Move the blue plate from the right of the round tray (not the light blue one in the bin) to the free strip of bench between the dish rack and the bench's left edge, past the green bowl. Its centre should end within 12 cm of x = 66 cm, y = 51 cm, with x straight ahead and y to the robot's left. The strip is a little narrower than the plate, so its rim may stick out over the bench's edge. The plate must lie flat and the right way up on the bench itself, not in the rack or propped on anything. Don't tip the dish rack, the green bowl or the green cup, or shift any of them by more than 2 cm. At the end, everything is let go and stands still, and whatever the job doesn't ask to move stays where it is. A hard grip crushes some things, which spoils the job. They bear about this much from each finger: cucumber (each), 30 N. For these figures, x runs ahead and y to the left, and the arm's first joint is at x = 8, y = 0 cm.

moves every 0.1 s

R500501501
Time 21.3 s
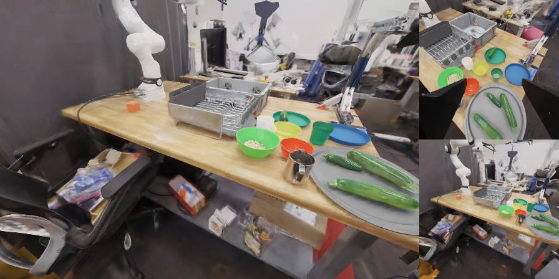C533 R615504354486564576599501517086

R502502503499499498500
R502504506499497496500
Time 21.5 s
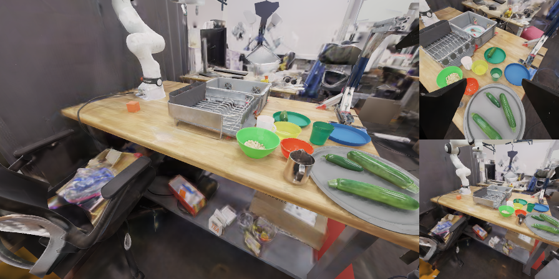C533 R616505355487564575598500518086

R503505509499495494500
R505508511498494493500
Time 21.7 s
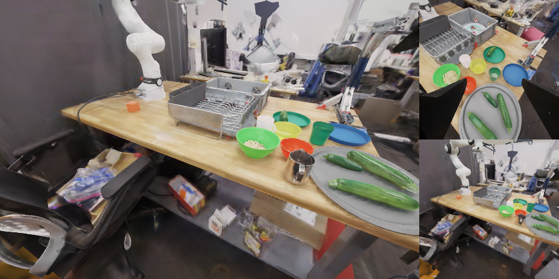C533 R617506357487566574598495521086

R506511514497493491500
R507513516497492490500
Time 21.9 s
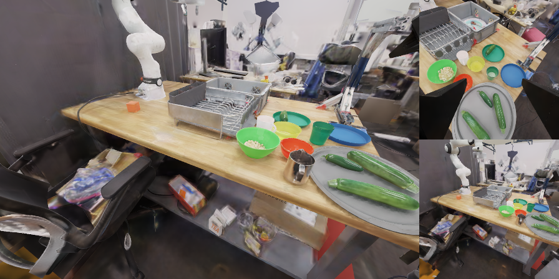C533 R618509360488568572596490526086

R508516518497490489500
R510518519496488488500
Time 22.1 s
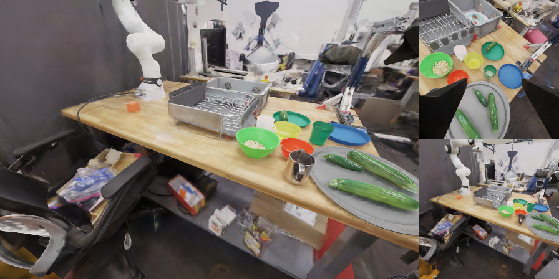C533 R619512363488571569593483534086

R512521520496487487500
R514523520495486487500
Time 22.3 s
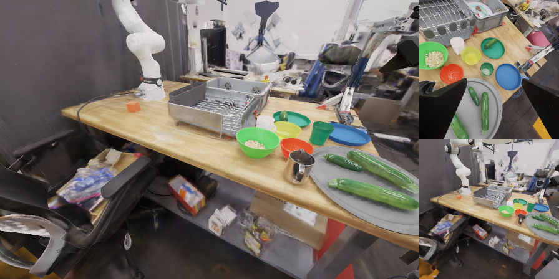C533 R622517367488575566587476543086

R515526521495485488500
R517527521495484488500
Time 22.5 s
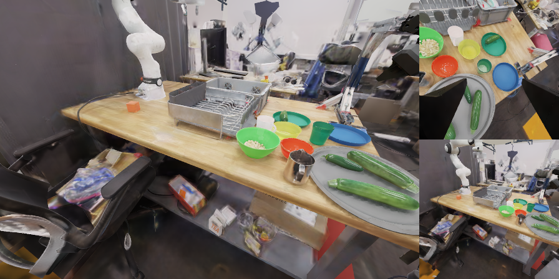C533 R625522371488578561580471553086

R519530521495483488500
R520531520495483488500
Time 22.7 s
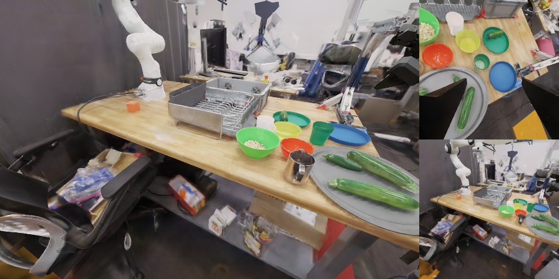C533 R629529375487581557570467563086

R521532518496482489500
R522533517496481490500
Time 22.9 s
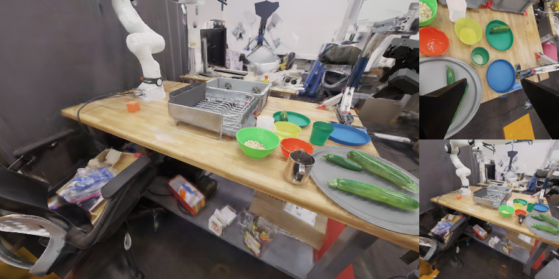C533 R633536379487584552559464572086

R523535516496481491500
R524536514497481492500
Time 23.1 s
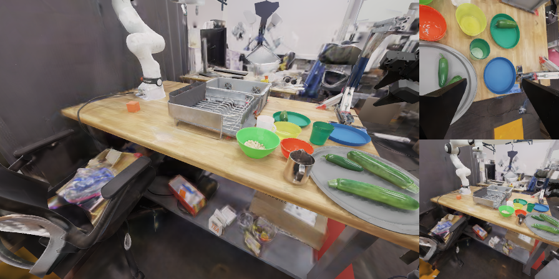C533 R638543382485587548547464581086

R524537512497481493500
R524537510497482494500
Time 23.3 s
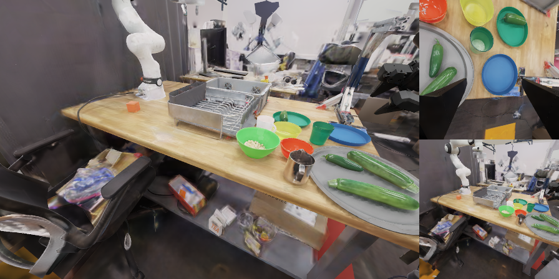C533 R642551384483588544534464587086

R523536508498482495500
R522536506499483496500
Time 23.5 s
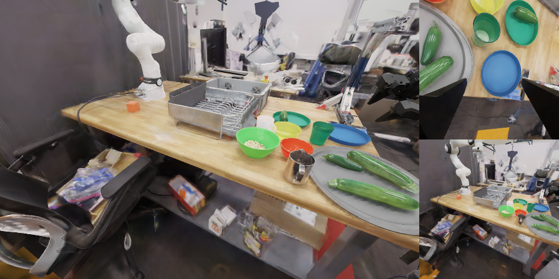C533 R647558385480590540522465591086

R521534504499484496500
R520532503500484497500
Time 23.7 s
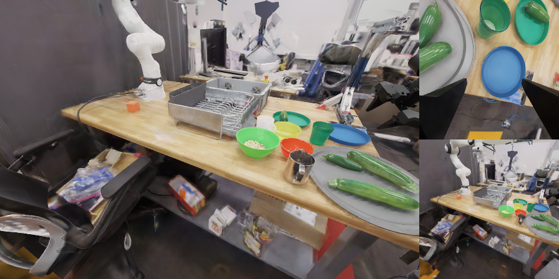C533 R651566385478590537511465593086

R518531501500485498500
R516528500501487498500
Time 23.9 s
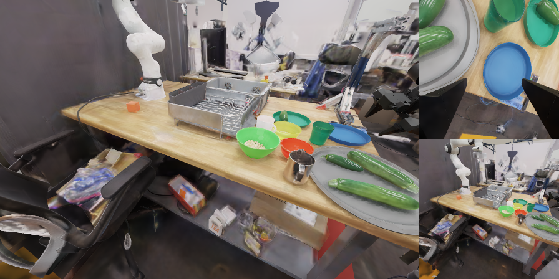C533 R654572385475591534501465594086

R515525500501488498500
R513522499501490499500
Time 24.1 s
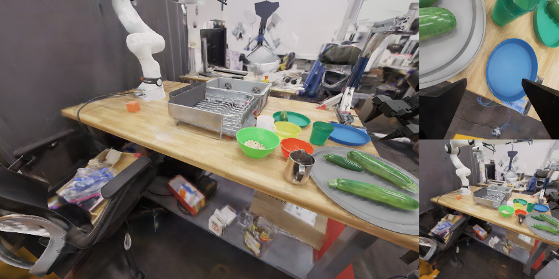C533 R657577385474591533493464593086

R511519499501491500500
R508515499501493500500
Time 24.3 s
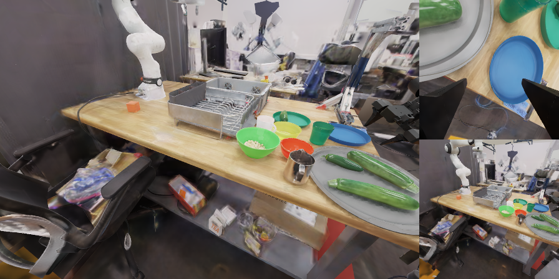C533 R659581384472591531488464593086

R506511500501495499500
R503505500
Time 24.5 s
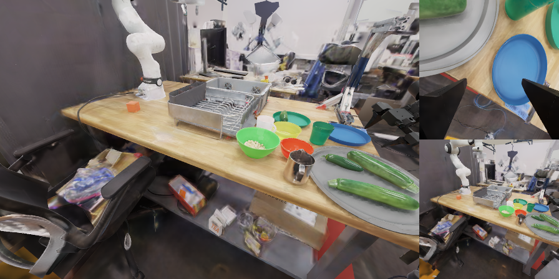C533 R660583384471591531485464592086

R502502500
hold
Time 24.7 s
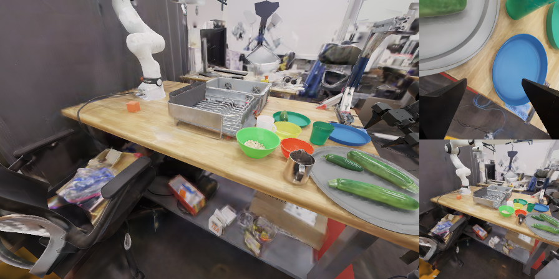C533 R660583384471591531484464592086

hold
hold
hold
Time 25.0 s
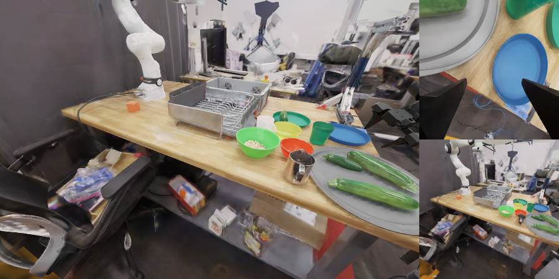C533 R660583384471591531484464592086

R499505502500500500460
R498511504500500500460
